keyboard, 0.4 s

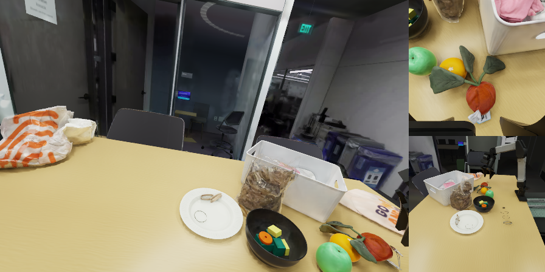R 638 324 351, -40 85 35, 67 1 74, 74. Camera 451, 6 33 94, 99 -17 0

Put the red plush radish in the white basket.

> a17 f28 w25
